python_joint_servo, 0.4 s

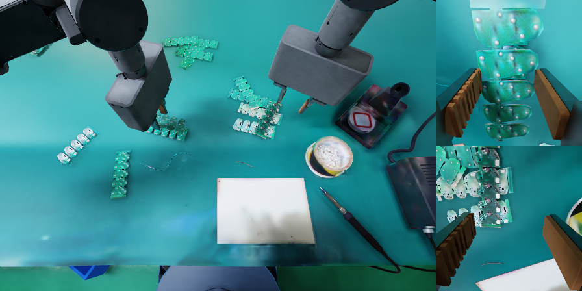R joints 44 89 -56 -83 -93 -97, 573 -158 106, 4 3 -100, -46 -89 -4, 46. L joints -43 92 -56 -97 94 -133, 556 138 70, 1 -1 -100, 96 -27 1, 36. Base. Head 0 66. Camera 303 3 482, 41 0 -91, 0 -100 0
right.servo_j([0.773, 1.548, -0.979, -1.450, -1.623, -1.699])
right.gripper.move(0.046)
left.servo_j([-0.751, 1.607, -0.978, -1.692, 1.639, -2.314])
left.gripper.move(0.036)
base.move(0.000, 0.000, 0.000)
head.move(0.001, 1.150)

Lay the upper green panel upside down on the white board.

right.servo_j([0.802, 1.474, -0.951, -1.245, -1.592, -1.726])
left.servo_j([-0.806, 1.494, -1.107, -1.822, 1.551, -2.360])
left.gripper.move(0.030)
